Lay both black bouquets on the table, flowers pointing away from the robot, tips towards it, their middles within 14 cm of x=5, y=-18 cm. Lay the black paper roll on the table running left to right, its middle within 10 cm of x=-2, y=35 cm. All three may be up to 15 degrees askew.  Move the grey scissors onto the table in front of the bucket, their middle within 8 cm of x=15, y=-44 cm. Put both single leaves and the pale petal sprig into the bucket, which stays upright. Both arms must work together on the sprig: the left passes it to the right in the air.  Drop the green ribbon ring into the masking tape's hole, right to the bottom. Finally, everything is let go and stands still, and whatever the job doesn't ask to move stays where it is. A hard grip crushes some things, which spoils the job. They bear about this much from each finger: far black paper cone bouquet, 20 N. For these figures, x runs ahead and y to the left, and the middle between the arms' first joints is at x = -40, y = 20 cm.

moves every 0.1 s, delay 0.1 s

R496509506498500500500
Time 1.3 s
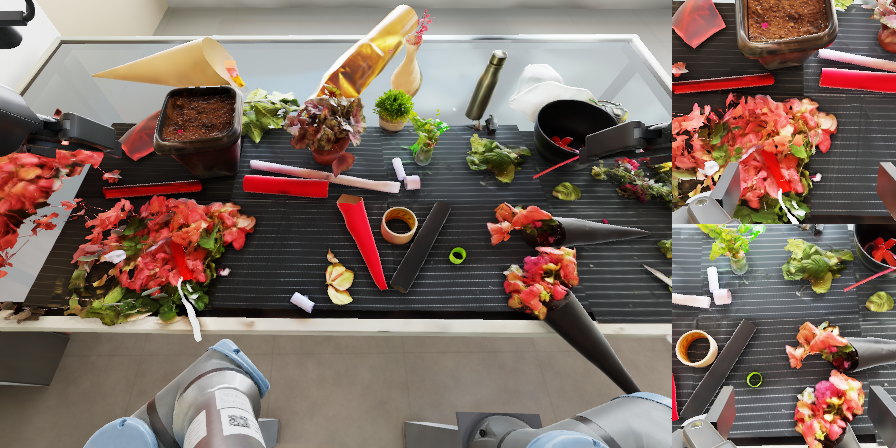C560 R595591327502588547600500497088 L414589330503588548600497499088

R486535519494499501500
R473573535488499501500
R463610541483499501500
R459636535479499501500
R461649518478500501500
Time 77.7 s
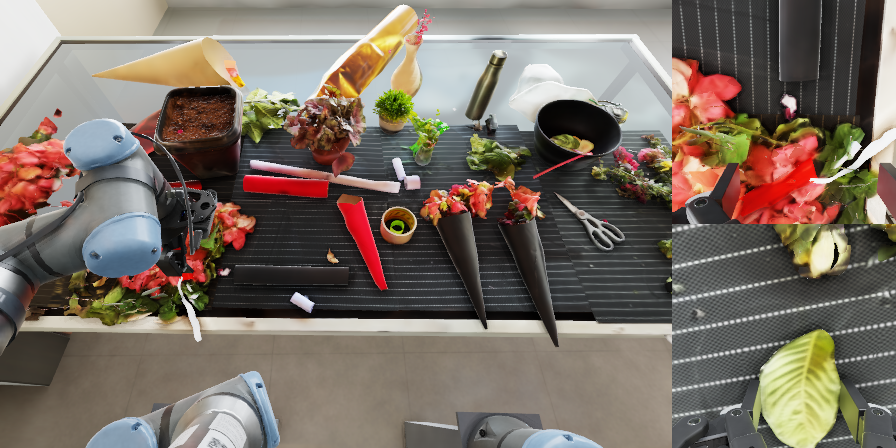C560 R702690313499600500598501482056 L426657322500600500499500400088

R491461527503495498490
R487456539504493497490
R486455540504493497490
R485455541504493497490
R486455541504493497490
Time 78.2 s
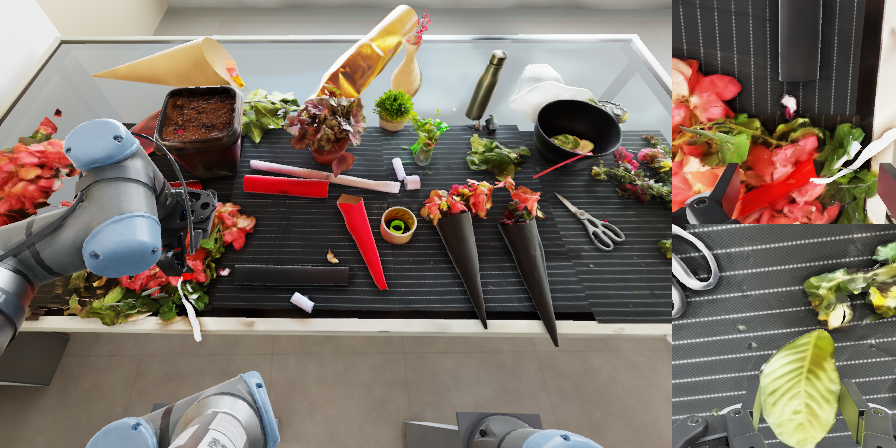C560 R697671326502600505600498491056 L426657322500600500499500400088

R486455540504493497490
R486455541504492497490
R485455541504492497490
R485454541505492497490
R486456539504493498490
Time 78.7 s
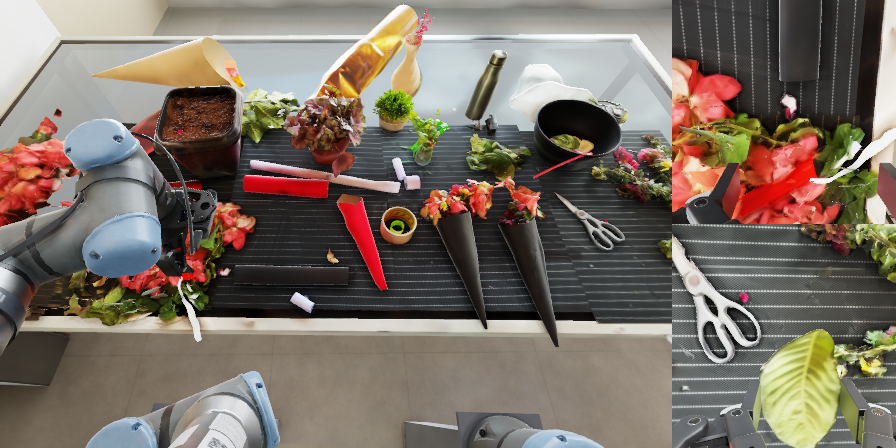C560 R691651344506599511600494503056 L426657322500600500499500400088

R486457537504493498490
R489467530503495498490
R491476522503496498490
R496487511
R499493505
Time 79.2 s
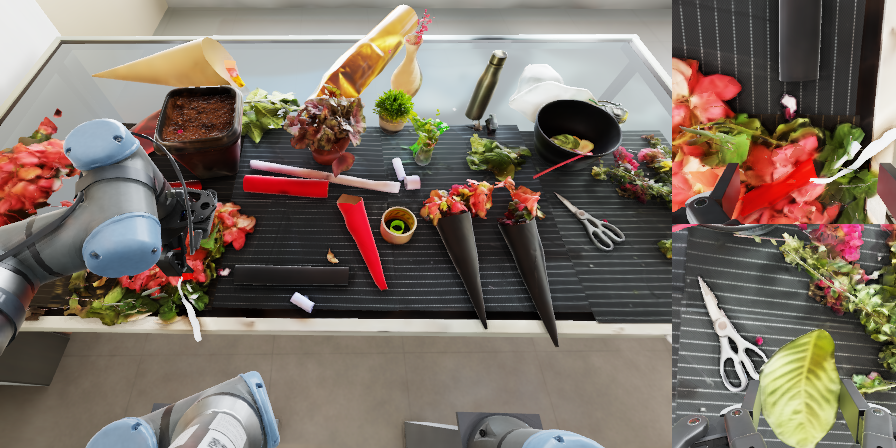C560 R686636358508598517599491511056 L426657322500600500499500400088

R500498501
hold
hold
hold
R498504514
R491514549
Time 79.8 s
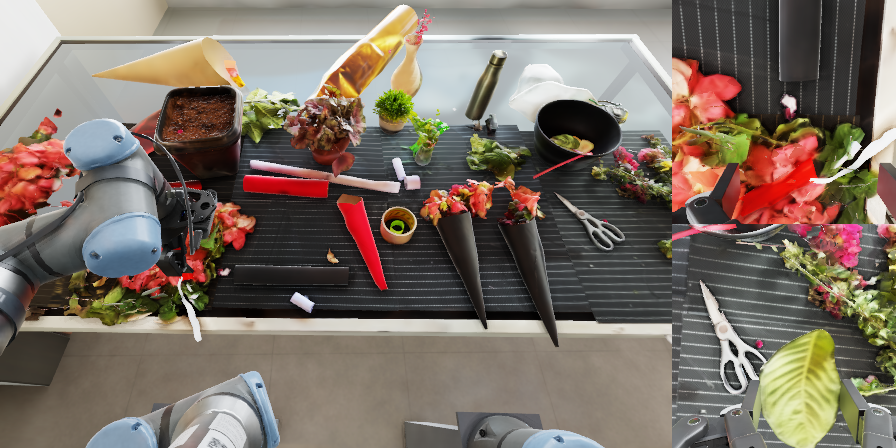C560 R686635359508598518599490511056 L426657322500600500499500400088

R479530595500499499490
R463545627501498499490
R450555633
R446556614501498500490
R458541577
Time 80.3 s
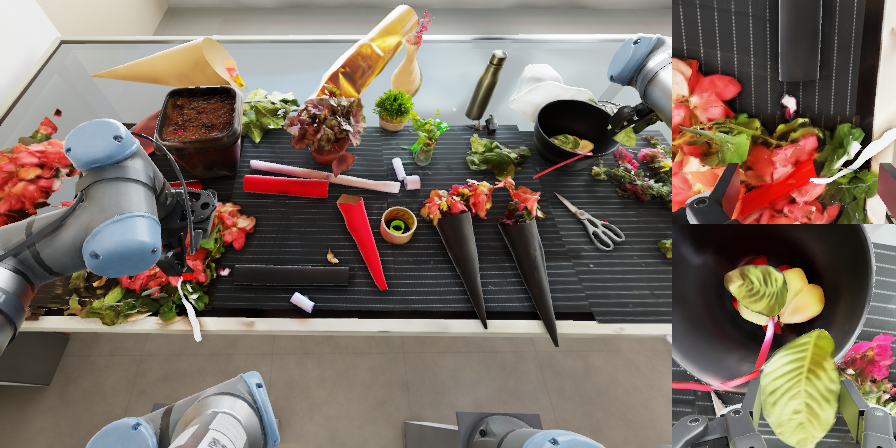C560 R674649398508598519599489513056 L426657322500600500499500400088

R480521535
R495506509
hold
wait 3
R501514502
R502538504
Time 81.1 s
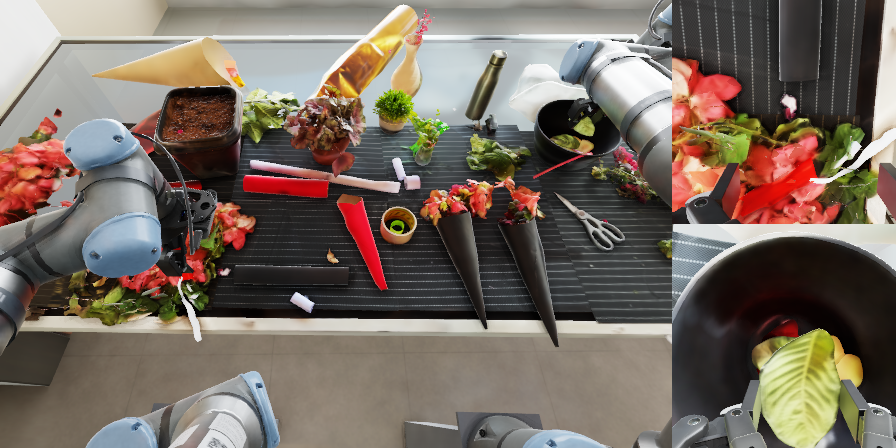C560 R664660418508598519598489514056 L426657322500600500499500400088

R503548504
R502532502
R501510500
hold
hold
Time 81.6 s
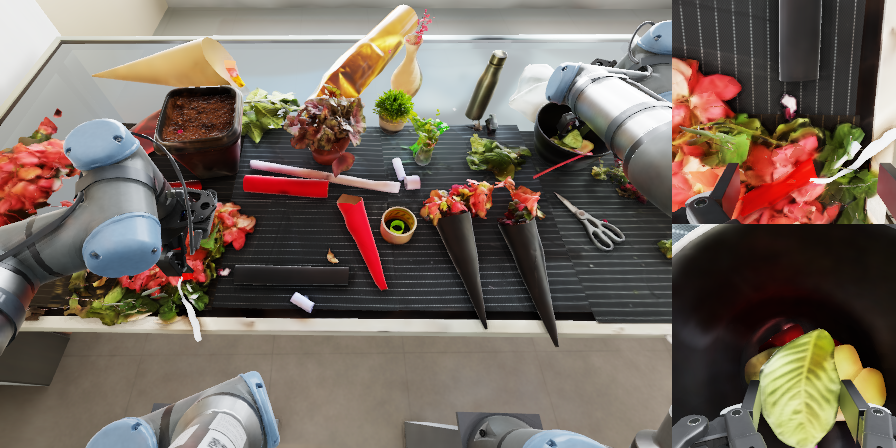C560 R664672419508598519598489514056 L426657322500600500499500400088

hold
R500501500500500500514
R500500500500500500511
R500492499500500500511
R499483498
R499466495
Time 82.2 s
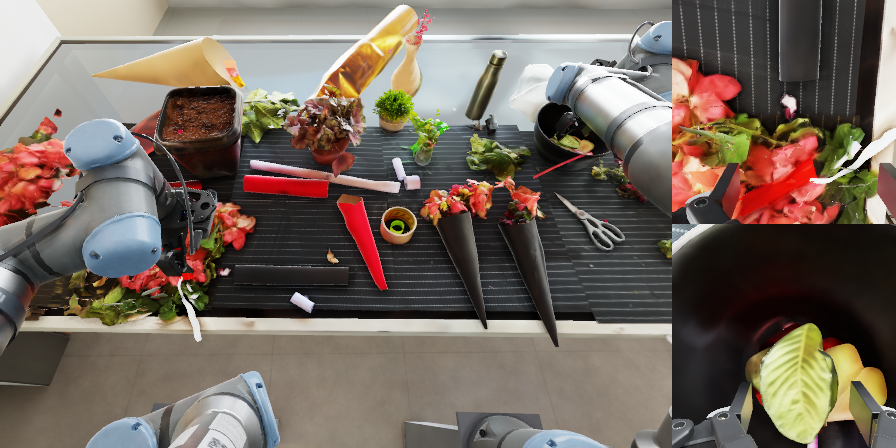C560 R664672419508598519598489514068 L426657322500600500499500400088

R498455493
R498452481501500499510
R499454471501500499510
R499459465500500500518
R500462466500500500508
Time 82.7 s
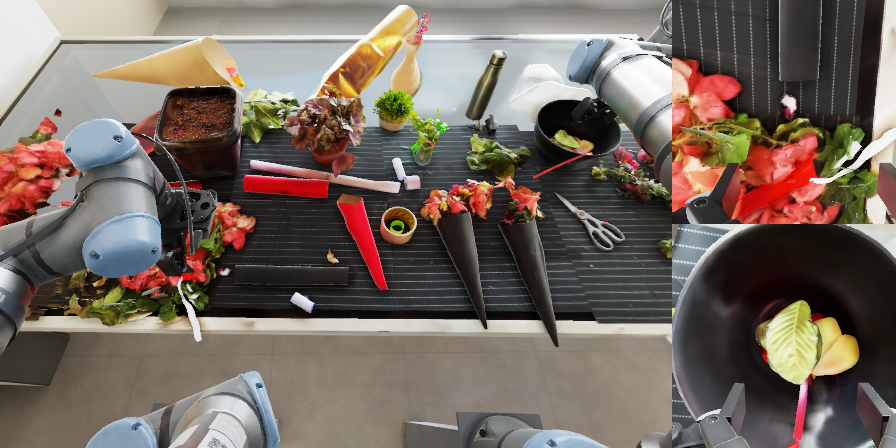C560 R663653411509598519598488514076 L426657322500600500499500400088

R499471474500500500511
R499478479
R500488490
R500494495
hold
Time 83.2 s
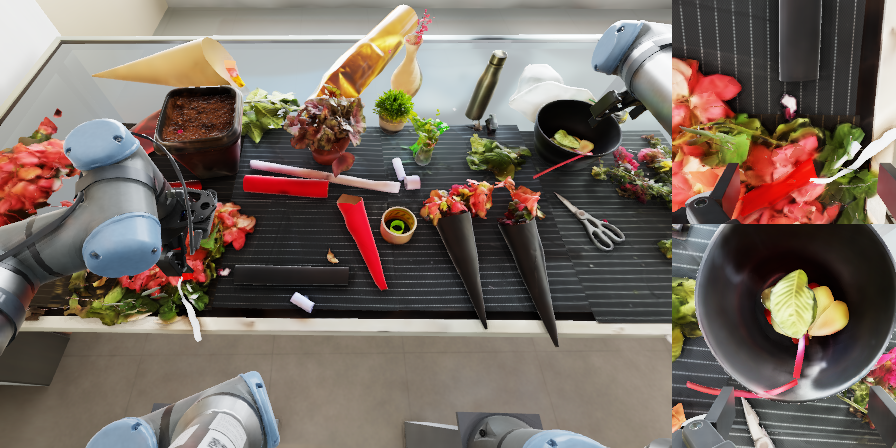C560 R663643401509598519598488514088 L426657322500600500499500400088

hold
hold
hold
hold
hold
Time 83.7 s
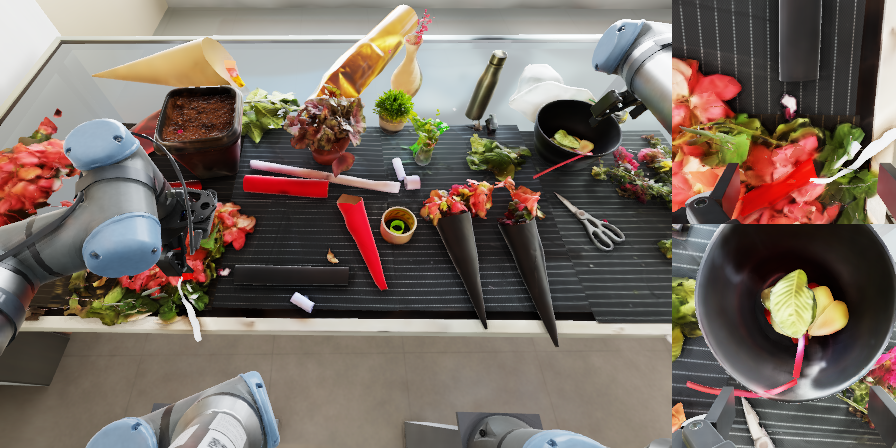C560 R663643401509598519598488514088 L426657322500600500499500400088

hold
hold
hold
hold
hold
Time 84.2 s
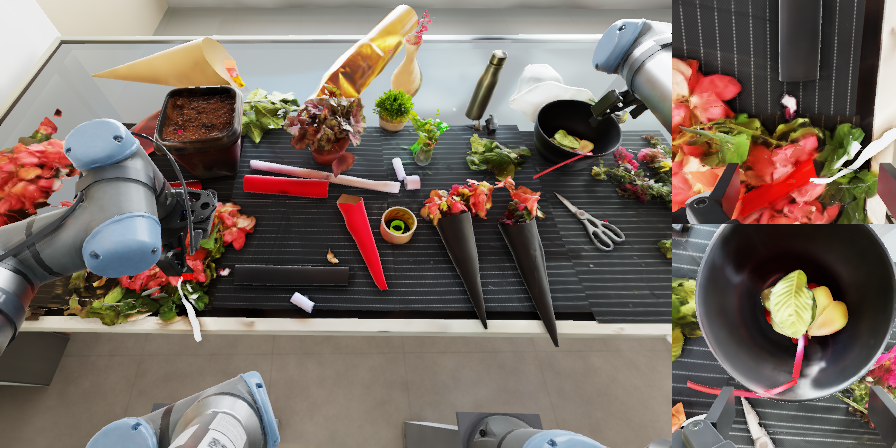C560 R663643401509598519598488514088 L426657322500600500499500400088

hold
hold
hold
hold
hold
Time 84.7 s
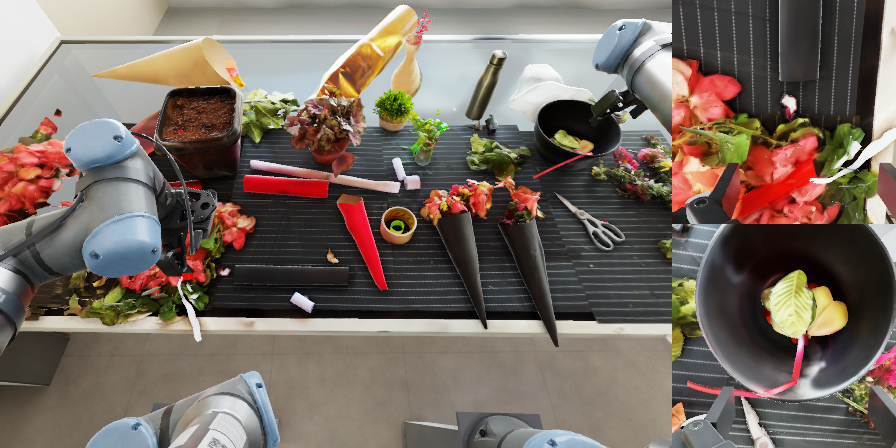C560 R663643401509598519598488514088 L426657322500600500499500400088

done
